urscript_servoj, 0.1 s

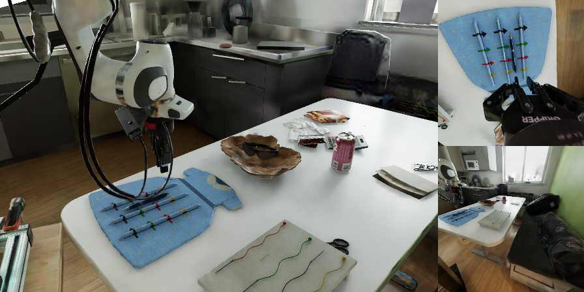R joints -3 21 37 -134 -18 155 41, 421 321 109, 0 9 -100, -10 99 9, 30. Camera 277 -510 572, 32 84 -44, 93 -36 0
servoj([-0.0475, 0.3588, 0.6395, -2.3437, -0.3090, 2.7074, 0.7236])
rq_move(168)

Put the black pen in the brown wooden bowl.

servoj([-0.0363, 0.3138, 0.6460, -2.3999, -0.3487, 2.6934, 0.6849])
rq_move(167)
